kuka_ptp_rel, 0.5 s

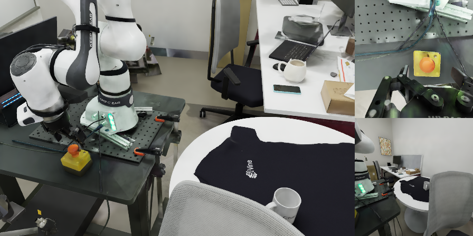R joints -97 -18 -5 -172 -4 141 -2, -51 -242 208, 2 24 -97, 99 -10 0, 88. Camera 517 -877 907, -24 76 -61, 95 31 0

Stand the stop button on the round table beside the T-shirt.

PTP_REL {A1 -0.09, A2 0.03, A3 0.21, A4 0.08, A5 0.20, A6 -0.01, A7 -0.04}
GRIP(88.0)
